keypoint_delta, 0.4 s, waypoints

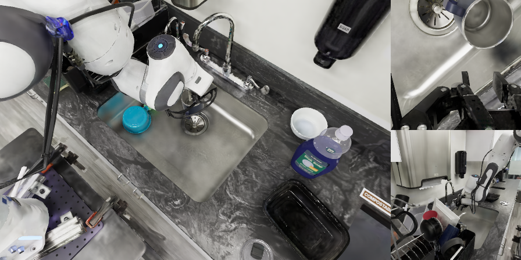R 21 734 539, 30 91 30, -13 -27 95, 35. Camera 781, 0 89 46, 100 0 0

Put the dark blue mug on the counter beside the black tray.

R377536529535486490482514484
